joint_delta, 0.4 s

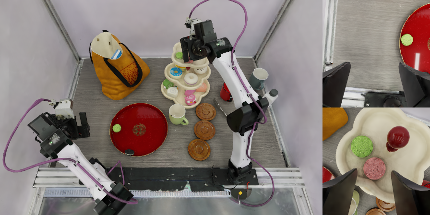R joints 23 115 130 -55 3 2, 480 -105 300, 72 26 -64, 34 -94 0, 57. L joints 49 38 52 -63 32 32, 162 379 213, 76 6 -65, 9 -100 1, 82. Camera -176 13 961, 50 2 -87, 1 -100 -2

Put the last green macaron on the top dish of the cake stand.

R533460529447497496501 L500500500500500500501
